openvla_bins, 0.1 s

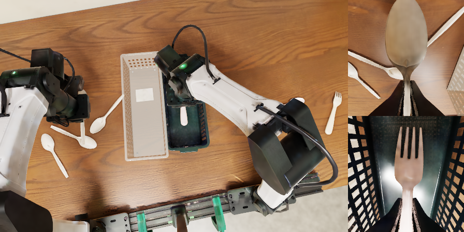R 28 -48 725, -4 19 98, 100 -7 5, 14. L -270 1 655, 0 24 97, 99 -10 3, 9. Camera 753, 1 -21 -98

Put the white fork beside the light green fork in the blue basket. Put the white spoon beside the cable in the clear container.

128 129 131 128 128 128 0 135 126 127 128 128 128 0
